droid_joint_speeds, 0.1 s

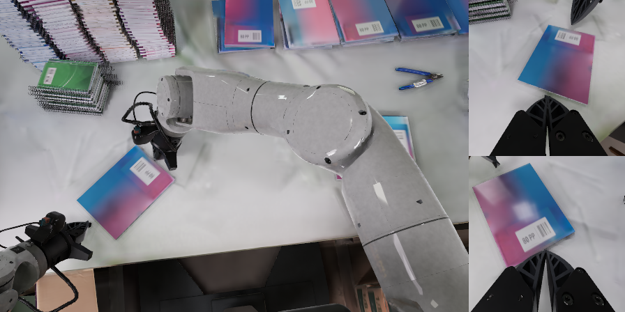R joints -5 -97 -40 -50 68 16 42, 436 157 26, -9 42 -90, 98 20 0, 0. L joints -68 -18 130 -121 -77 -8 6, 283 332 25, 50 -27 -82, -47 -88 0, 0. Camera 109 8 815, 36 -4 -93, -12 -99 0

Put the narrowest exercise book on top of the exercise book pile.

[-0.08, -0.04, -0.03, 0.10, -0.02, -0.03, -0.01, 1.00, 0.06, 0.19, -0.10, 0.08, 0.10, 0.11, 0.02, 1.00]
